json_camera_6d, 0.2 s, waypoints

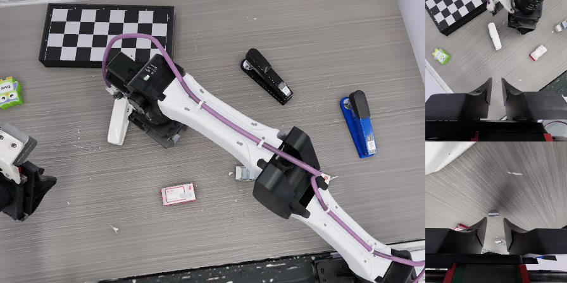R -85 -17 736, -10 21 97, 58 -78 23, 43. L -291 58 561, 36 -43 83, 86 50 -12, 26. Camera 733, 2 -27 -96
{"right": {"position": [-0.085, -0.017, 0.736], "rotation": [-0.808, -0.587, 0.047, 0.581, -0.780, 0.233], "gripper": 0.043}, "left": {"position": [-0.291, 0.058, 0.561], "rotation": [0.358, -0.753, -0.552, 0.860, 0.496, -0.118], "gripper": 0.026}}

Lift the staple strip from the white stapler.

{"right": {"position": [-0.089, -0.013, 0.746], "rotation": [-0.820, -0.571, 0.036, 0.562, -0.793, 0.236], "gripper": 0.042}, "left": {"position": [-0.291, 0.058, 0.561], "rotation": [0.359, -0.752, -0.553, 0.859, 0.498, -0.119], "gripper": 0.026}}
